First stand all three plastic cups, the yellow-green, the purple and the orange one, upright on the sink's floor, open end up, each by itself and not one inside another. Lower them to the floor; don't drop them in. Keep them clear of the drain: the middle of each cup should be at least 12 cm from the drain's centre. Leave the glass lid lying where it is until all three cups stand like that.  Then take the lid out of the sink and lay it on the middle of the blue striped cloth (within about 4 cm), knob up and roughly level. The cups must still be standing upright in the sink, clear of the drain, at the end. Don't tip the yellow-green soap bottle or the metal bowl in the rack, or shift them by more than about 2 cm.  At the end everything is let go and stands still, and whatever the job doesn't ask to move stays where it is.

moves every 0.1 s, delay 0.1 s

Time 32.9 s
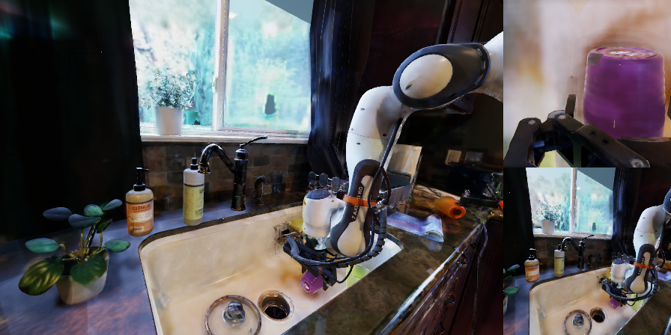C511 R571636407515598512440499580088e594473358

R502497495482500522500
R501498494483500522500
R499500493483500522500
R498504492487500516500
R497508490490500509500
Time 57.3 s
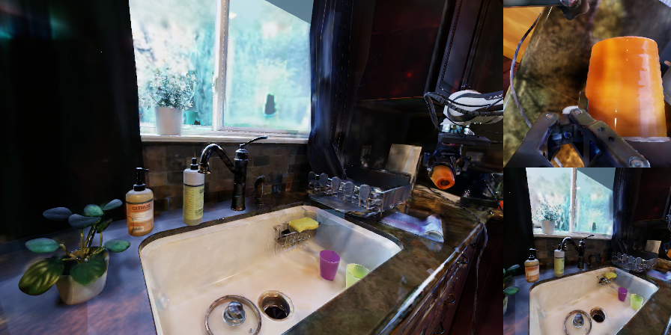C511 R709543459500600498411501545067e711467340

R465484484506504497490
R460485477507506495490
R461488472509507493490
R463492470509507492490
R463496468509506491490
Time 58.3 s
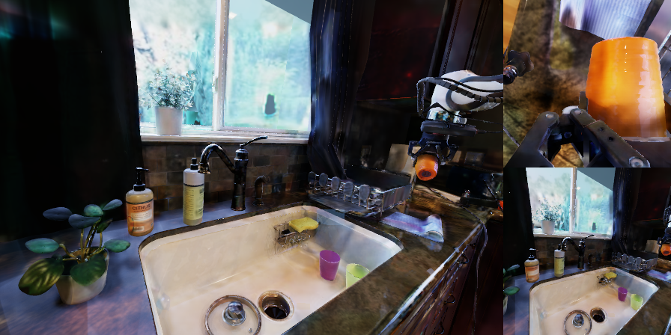C511 R679532448505599512415498552067e708455324

R466508469509507490490
R465509470509506490490
R466509471509506491490
R465509471509506491490
R464509471510506492490
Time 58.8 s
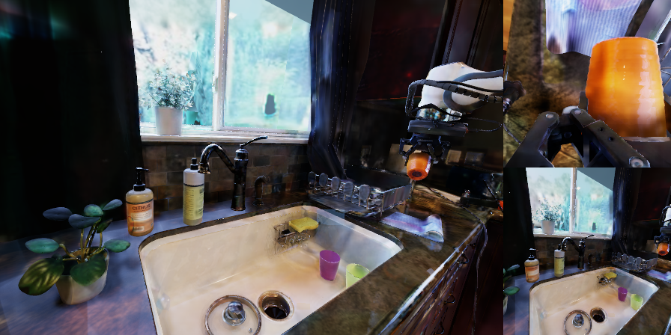C511 R663530439514597520418500558067e703447317

R465509472510506492490
R464510472510506492490e473478482
R464510473509505492490e472478485
R465511474509505493490
R465512474509505492490
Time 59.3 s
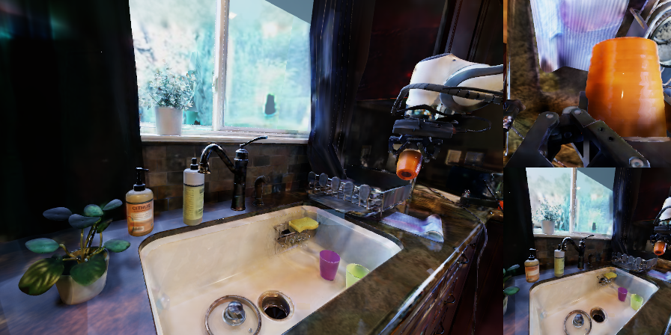C511 R649529431522594526422501562067e698442313

R465514474509506493490
R466515474508505493490
R467518475508505492490
R467520475508506492490
R467522476507506492490
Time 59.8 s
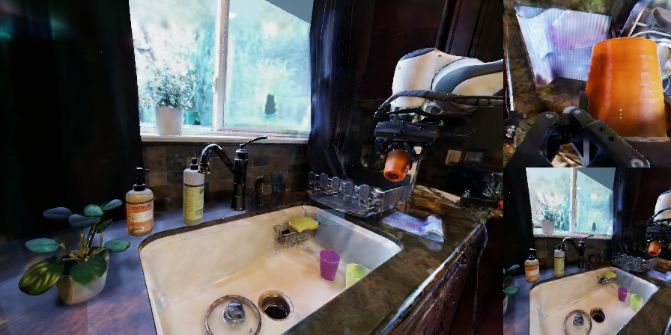C511 R631529422530589534425500567067e689437313

R467527477507506491490
R467531478507506491490
R469533479506506491490
R471538481506506491490
R473542483506506491490e430483512
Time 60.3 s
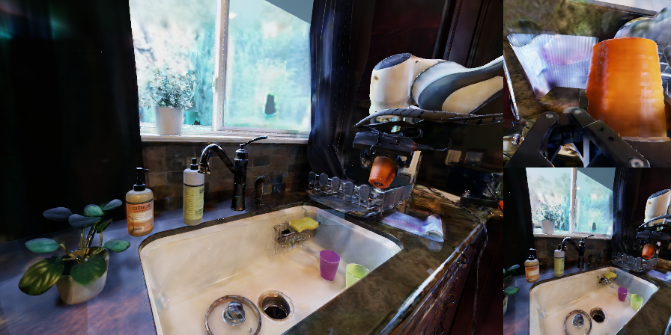C511 R618533415537584539429499570067e677432316

R474544484506507492490
R475549487505507493490
R476553491505507493490
R478553494505506493490
R480555497505506492490
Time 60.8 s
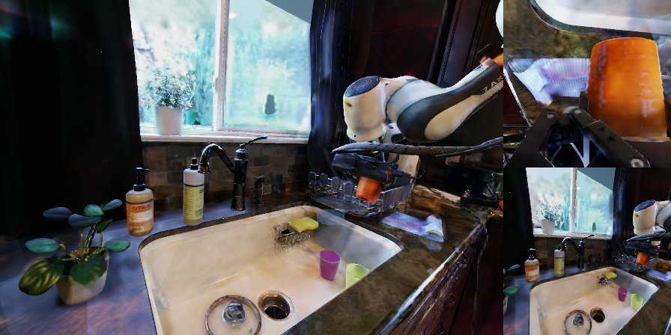C511 R605545409548577543433500574067e653427320

R481557498506506492490
R483557499506507492490
R484558499506507492490
R485559500506507492490
R487558501505506492490
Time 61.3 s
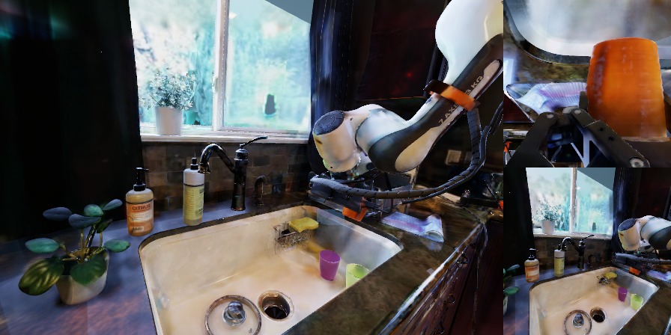C511 R596559407556570545437500578067e627430322

R488559501505506492490
R488559502505506493490
R489558502506506493490
R489558502506506493490
R490558502506506492490
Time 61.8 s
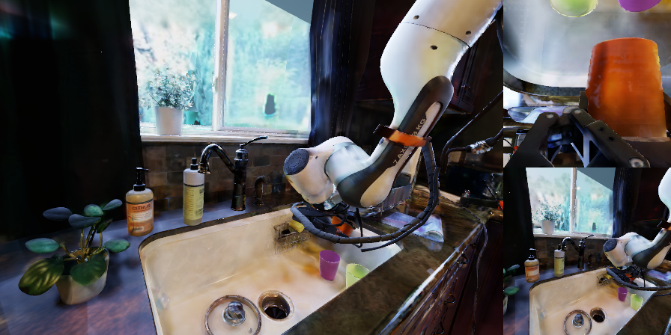C511 R587577405564561546442500581067e599444322

R491556502505507492490
R493555502506507491490
R494554503506508490490e451568499
R495553503506508490490e456569499
R497554504506507490490
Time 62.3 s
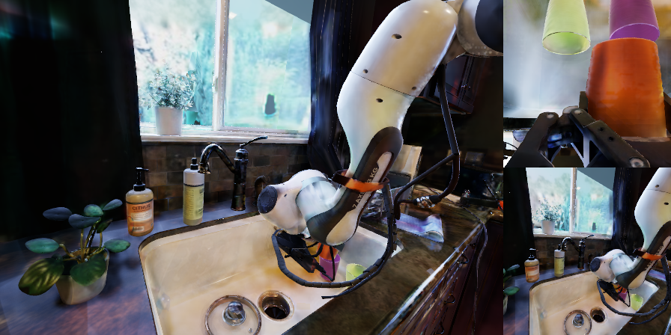C511 R578594403571554545446500584067e582462321

R499555505506506489490
R501554505506507490490
R506541506505506492490
R510538507504505494490e485553503
R514535508503505495490e489546503
